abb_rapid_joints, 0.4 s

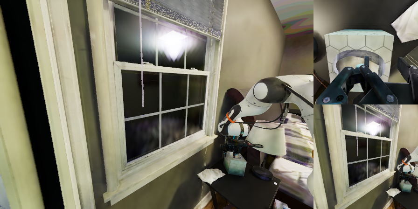R joints -44 30 -7 -119 7 148 2, 360 -453 123, -2 1 -100, 86 52 -1, 57. Camera 217 514 706, 70 -69 -20, -70 -71 0
MoveAbsJ [-43.7,30.1,-7.1,-119.1,7.3,148.1,2.4], vmax, fine, tool0;
g_MoveTo 57.1;

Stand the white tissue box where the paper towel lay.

MoveAbsJ [-44.7,31.8,-6.0,-118.7,8.3,150.6,0.6], vmax, fine, tool0;
g_MoveTo 17.4;
